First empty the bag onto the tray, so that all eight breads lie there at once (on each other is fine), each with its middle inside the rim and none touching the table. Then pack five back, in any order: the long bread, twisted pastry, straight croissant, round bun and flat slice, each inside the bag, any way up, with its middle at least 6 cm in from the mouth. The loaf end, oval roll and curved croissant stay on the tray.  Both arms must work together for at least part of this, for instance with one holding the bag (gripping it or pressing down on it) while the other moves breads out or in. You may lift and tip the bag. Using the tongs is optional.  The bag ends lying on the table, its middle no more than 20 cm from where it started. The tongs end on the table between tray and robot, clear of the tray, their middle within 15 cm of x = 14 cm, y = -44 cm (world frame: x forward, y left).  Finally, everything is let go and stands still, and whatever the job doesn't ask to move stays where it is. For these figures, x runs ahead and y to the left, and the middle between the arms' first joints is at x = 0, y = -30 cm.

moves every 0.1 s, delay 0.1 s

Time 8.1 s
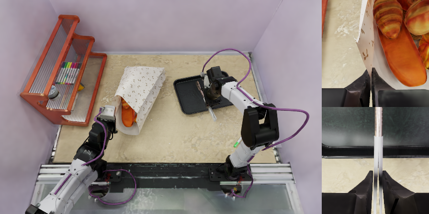C562 R564727373494596528598500521013 L446715352509535593599507488002

R497467515512500502490 L496498496497498502499
R497468516512500502490 L496499496497498502499
R496467516512500502490 L496501497497499502499
R496469516511500502490 L497503497498499502499
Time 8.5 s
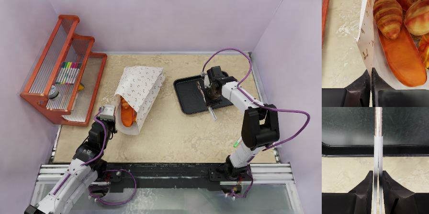C562 R564725373493595531598500521013 L445713352508536593599507489002

R497478512508500502490 L498504498
R498491506504500501490 L499505498
R499502500 L498505498
R500506499 L498505498
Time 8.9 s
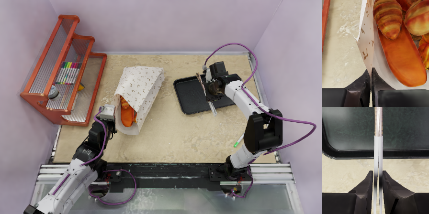C562 R564718377492592538598500521013 L445713351508536593599507489002

R500505499 L498505499
R500505499 L498505499
R500505499 L498505499
R500505499 L499505499
R500505499 L499505498
R500505499 L499504498
R500505499 L499504499
R500505499 L499504499
R500504500 L499504499
R500503500 L499504499
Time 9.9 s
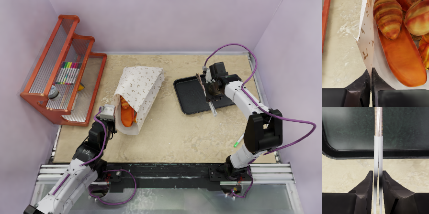C562 R564719376492592538598500521013 L445713351508536593599508489002

L498504499
L499504499
L499504499
L500504498
R499500494500496500490 L501504501498499501499
R498500489500493500490 L502504504498497501499
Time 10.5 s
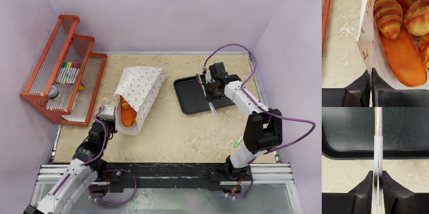C562 R564719376492592538598500521013 L445713351507536593599508489002

R497499477501485501490 L505504511498493501499
R496494469502479502490 L508502517499489500498
R494487465505475503490 L511498522500486498498
R492483465506473504490 L511493525502483496498
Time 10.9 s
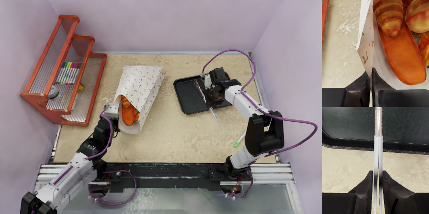C562 R564723368487593533594501535013 L448716355501540592599512494002

R491486464506472504490 L511492527504482495498
R490490461504470503490 L512490527505481495498
R490493458503469503490 L512489527506481495498
R489494457502469503490 L512487527506480495498
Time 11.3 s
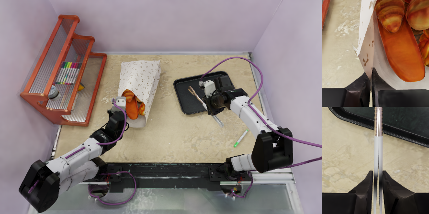C562 R563720358476591534583501556013 L453717362488542590599513508002

R490495455501469503490 L510486527506480496498
R490497454500469503490 L510487526506480497498
R490503451500469503490 L510487525506481497498
R490508449500469503490 L511487525506480497498
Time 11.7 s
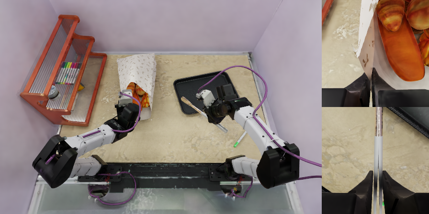C562 R562720347467590528565500576013 L458718370474542587596513523002

R490516449499470503490 L510488521506482497498
R490520451499471503490 L508489518506483498498
R491516462499477503490 L503489511506487498498
R491518464499478503490 L500491507507489498498
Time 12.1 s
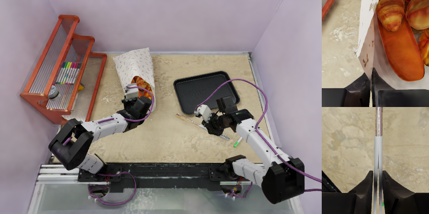C562 R561727333461590519544500590013 L462718375463541583593512535002

R491517468500480504490 L498492505507491499498
R491519467500481504490 L499493505508492499498
R491512477500486504490 L500491505507494499498
R491509485501489504490 L499492504507495499498
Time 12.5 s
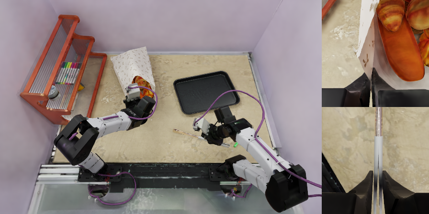C562 R560734324458590512529501596013 L462720375459540582591512539002

R491508490501491504490 L499493504507496499498
R492511489500491504490 L499494503508496499498
R492509488500492504490 L499495503508496499498
R492504492500494504490 L498494502508496499498
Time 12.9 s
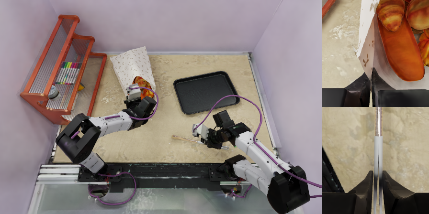C562 R560738322457590509524501597013 L463721376459539582591512540002

R492503495500495504490 L497493502507496499498
R493503496500496504490 L497492502507496499498
R493506496500497504490 L497491502507496499498
R494507495499497504490 L497491502507496499498
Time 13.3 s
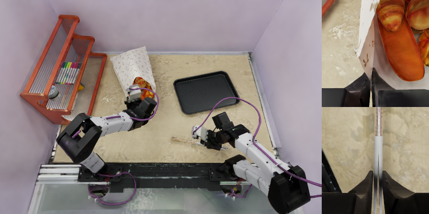C562 R560739322457590510522500598013 L463721376459538583591512540002

R494507495499497504490 L497491502507496499498
R495505495498497503490 L497491502506497499498
R496503494498497502490 L498491503506497498498
R497502494497498502490 L499492503505498498498
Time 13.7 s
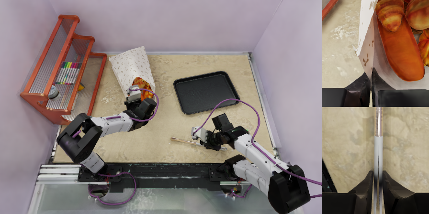C562 R559741322455588511521499598013 L462721376457536583590512542002

R497501493497498502490 L500493502503499498498
R498501493497498501490 L501495501
R498501492497498501490 L501497500
R498501493497498501490 L501497500
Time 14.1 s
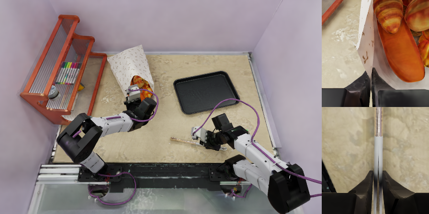C562 R559741322454588511521499598013 L462720376456534583590510543002

R498500493497498501490 L501498500
R499500494
R499500495
R500500497
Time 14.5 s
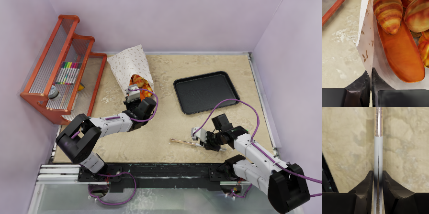C562 R558741321453588508519501598013 L462718376456533584590509543002

hold
hold
hold
hold
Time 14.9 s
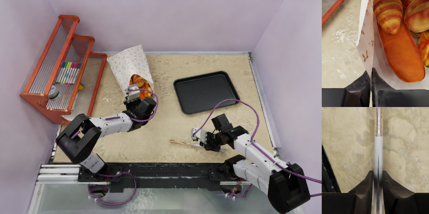C562 R558741320453588507519502598013 L462718376456533584590508544002

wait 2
R500499501501501500540 L501501500499500500525
R500499501501501500540 L501501500499500500525
R500499501501501500540 L501502500499501501521
R500499502501501500526 L500504499497502502500
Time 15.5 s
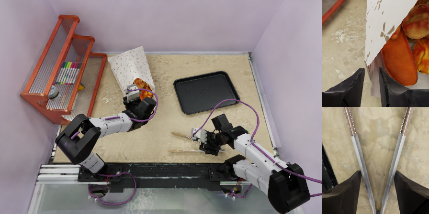C562 R558741320453588507519502598053 L462717377456533584589505545026

R500499502501501500522 L500506498496502503500
R500500501501501500514 L499506498496502503500
L500506498496502503500
L499506498496502503500
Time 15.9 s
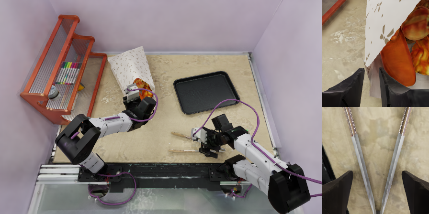C562 R558741320453588508519501598075 L462717377456532584589505545026

L500506498497502503500
L500506498497501502500
R501496500 L503503493
R501491501 L506501488
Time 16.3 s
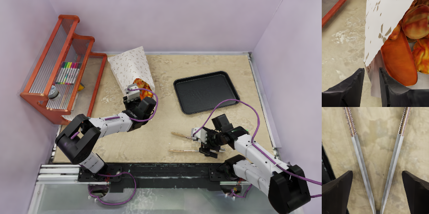C562 R558741320453588508519501598075 L462718376456533584589508544026

R501476501 L512495478
R500462501 L517488470
R493452506504499499500 L510481466501500498500
R489452505506499498500 L499476465502500498500
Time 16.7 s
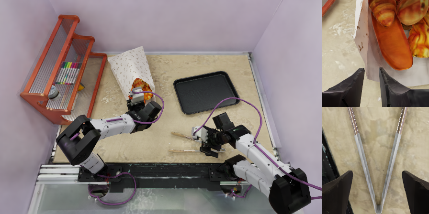C562 R557733322452587510519499598075 L469718369461537584592510538026

R480463504509498496488 L479473467501502497500
R473471506513500495488 L469471470499505497500
R480481508512502496491 L471482478499504499500
R478483518515505498490 L468490481495508501508
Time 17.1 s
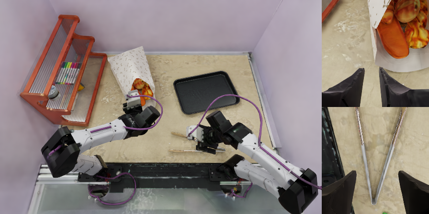C562 R549725319455588512508490599064 L464706360468537587594501534026

R475483527519507499490 L466498484491512502508
R469481529521505500493 L462500484490513503506
R463482532522503501500 L463490484491515499505
R463483537523504503500 L467491484491518500500
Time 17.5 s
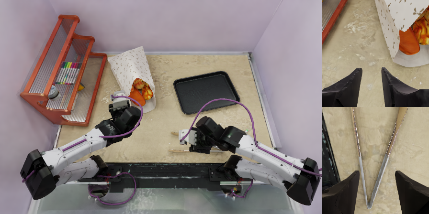C562 R543724322458588523506478597054 L453700356477540588597499526034

R463483538523504504500 L469500484488519502500
R460483539525503505500 L469503482487521503500
R458484541525502505500 L473501482487523502500
R460485540524502505500 L478500483487523501500
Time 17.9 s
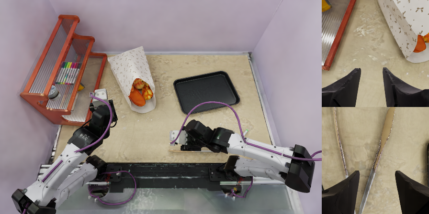C562 R534725329460584537504462592054 L439695352486546588599499517037

R458486542525501505500 L494498488491521499500
R455485543527499505500 L510496494496519498500
R459485540526498505500 L518499499498515498500
R457484540526498504500 L514498500500510498500
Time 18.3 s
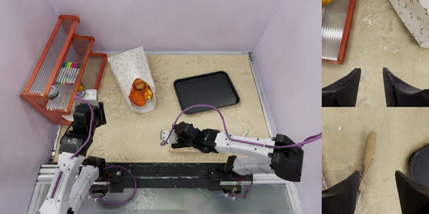C562 R524728337460577549502447585054 L435696348496554584600501504037

R455482541527498505500 L509496502502505498500
R458484538525499504500 L506494503502504498500
R455482539526498505500 L504494504503502499500
R451476540527498506500 L502494504503501499500
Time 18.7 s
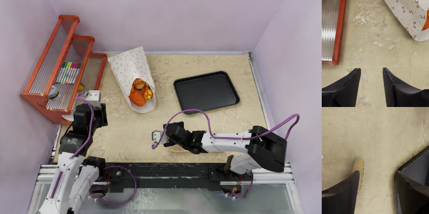C562 R516732344460570559496434575054 L437696348501555584600500499037

R451473539527498507500 L501494504
R450474539527498506500 L500494504
R452474538526499506500 L500495503
R454474536525499506500 L500496503
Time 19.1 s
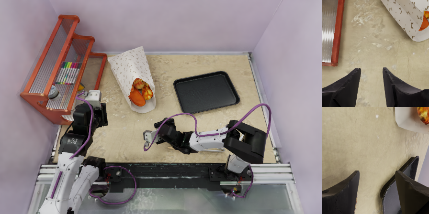C562 R504733352457558569493422562054 L437695349501553585600500499037

R465474529521500506500 L499498501
R470473525519500506500
R474474522517500506500
R473476522516501506500
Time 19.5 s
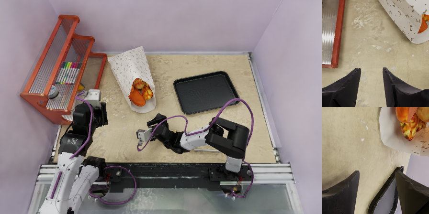C562 R496732358454548574491414550054 L437694349501552585600499499037

R477479519514501505500
R480480517513501504500
R483479516512501505500
R484480515511502505500
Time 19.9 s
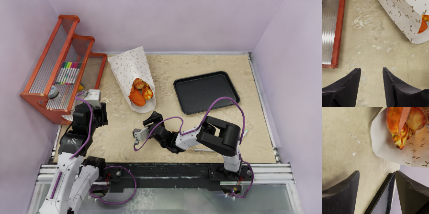C562 R492732360452543577490411544054 L437694349501552585600499499037

R485481515510502504500
R485482515510502504500
R487482513509502504500
R490483512508503504500
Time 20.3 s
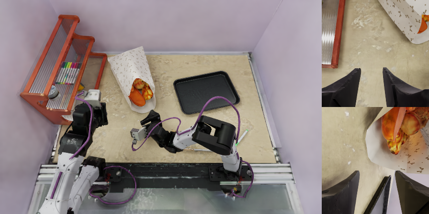C562 R489732362451539578490409539054 L437694349501552585600499499037

R493483510506503504500
R494483510506503504500
R494483509505503504500
R495484509505503504500
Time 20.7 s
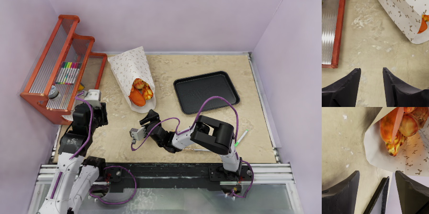C562 R488731363452538579490408538054 L437694349501552585600499499037

R495486508505503504500
R498491505503502503500
R501498503
R502500501
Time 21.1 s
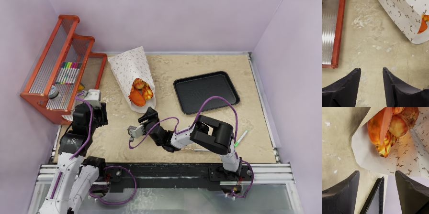C562 R487728365452533581494406534054 L437694349501552585600499499037

hold
R501502500
R501502500
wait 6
R498503504
R495504508
R489507518500498499500
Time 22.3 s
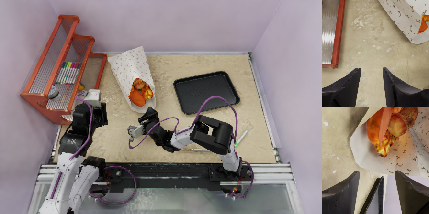C562 R487728365452533581494406534054 L437694349501552585600499499037

R483508527
R481506532500497500500
R481506530500497501500
R481504525500496501500
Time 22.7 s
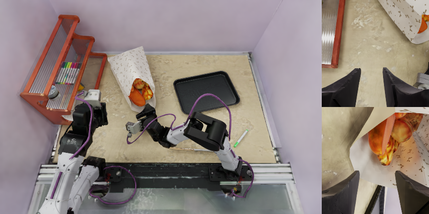C562 R483732373452533582494406534054 L437694349501552585600499499037

R482505521500496500500
R483505519500497499500
R485505518
R489504514
